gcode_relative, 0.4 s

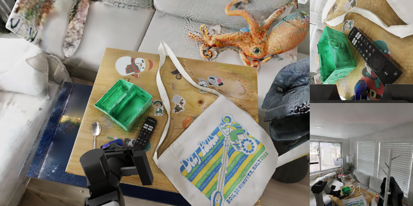R 298 183 33, 78 4 -62, -54 -44 -72, 20. Camera 150 0 750, 42 14 -90, 31 -95 0

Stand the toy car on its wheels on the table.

G91 G1 X-0.2 Y0.8 Z0.5 A0.0 B0.0 C0.0 S0.0
